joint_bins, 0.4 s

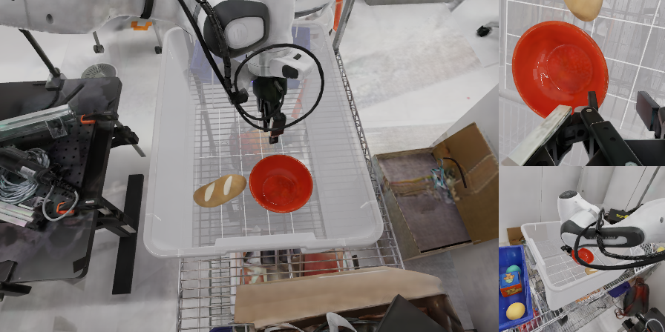R joints -9 64 28 -59 -48 113 13, 778 29 132, 5 -31 -95, -22 92 -31, 44. Camera 719 -352 708, 1 45 -89, 100 -3 0

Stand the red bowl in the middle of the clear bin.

128 136 126 132 125 131 118 127
